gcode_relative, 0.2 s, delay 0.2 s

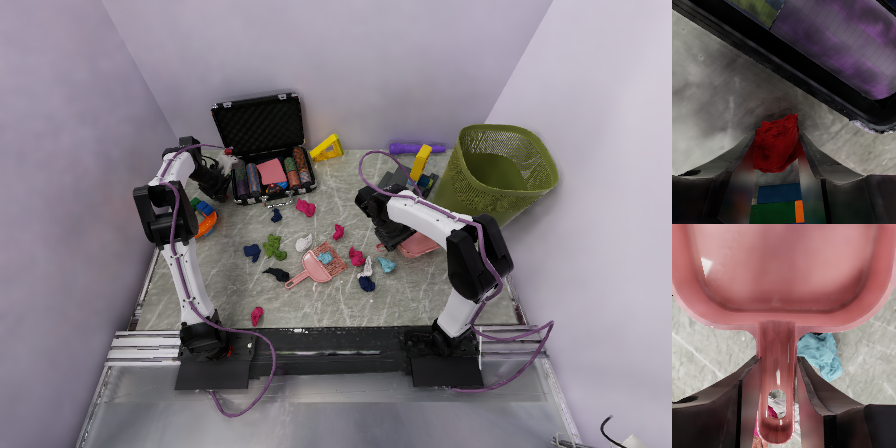R 278 -186 77, 18 -45 -88, -89 -45 5, 27. L 500 389 23, 29 -28 -91, -68 -73 0, 30. Camera -122 7 858, 52 -3 -86, -2 -100 2

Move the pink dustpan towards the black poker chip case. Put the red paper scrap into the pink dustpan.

T1 G91 G1 X7.5 Y11.1 Z0.4 A-0.2 B0.0 C8.1 S0.0
T2 G91 G1 X0.8 Y1.0 Z0.2 A0.0 B-0.2 C-0.2 S0.0
